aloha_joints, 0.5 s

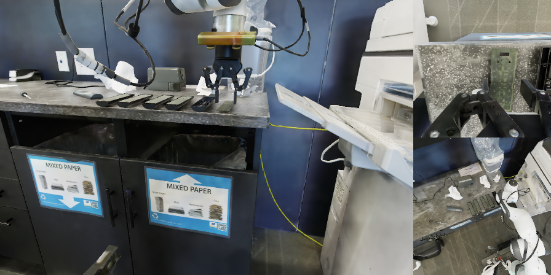R joints -3 44 -15 -80 13 123 -19, 705 -180 28, -1 1 -100, 4 100 1, 51. Camera 26 -262 149, 92 19 -33, 20 -98 1
[-0.057, 0.762, -0.260, -1.404, 0.218, 2.143, -0.328, 0.58]

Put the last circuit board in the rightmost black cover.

[-0.056, 0.776, -0.259, -1.416, 0.225, 2.177, -0.332, 0.58]
